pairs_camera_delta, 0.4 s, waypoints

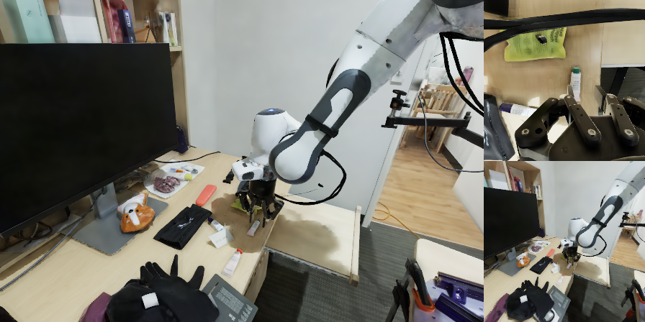R 50 185 758, -6 89 45, 89 25 -37, 39. Camera 550, 5 -88 -46

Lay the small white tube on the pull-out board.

position x=-9 y=+19 z=+19 rotation rx=+0.7 ry=+1.1 rz=+0.1 grip=+1
